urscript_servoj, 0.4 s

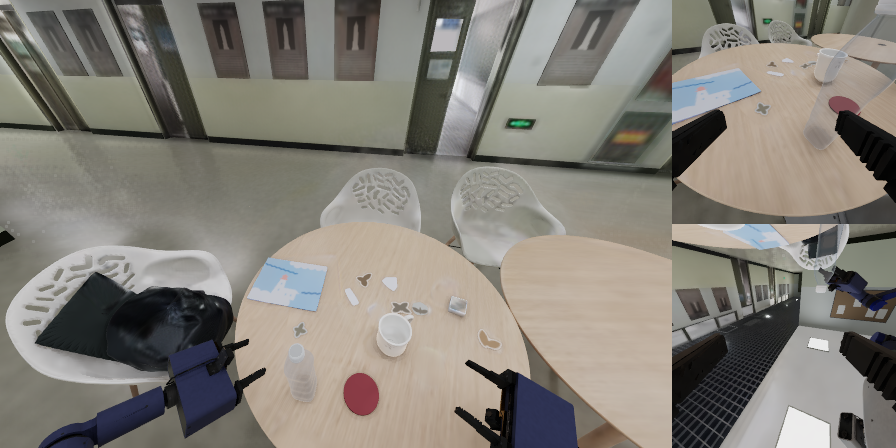R joints -134 65 108 -135 132 50 77, 274 -244 229, 57 82 9, -82 57 0, 82. L joints 90 71 -59 -128 -27 44 14, 361 198 150, 59 -70 -41, -75 -66 5, 82. Base. Camera 127 -1 725, 79 0 -61, 0 -100 0
servoj([-2.3325, 1.1290, 1.8909, -2.3649, 2.3039, 0.8778, 1.3393]) # right
rq_move(0) # right
servoj([1.5636, 1.2394, -1.0376, -2.2275, -0.4727, 0.7694, 0.2446]) # left
rq_move(0) # left
set_base([0.000, 0.000, 0.0000])

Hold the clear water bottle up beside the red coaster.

servoj([1.8653, 1.3931, -0.9135, -2.2084, -0.1812, 0.5083, 0.3664]) # left
set_base([0.000, 0.000, 0.0025])
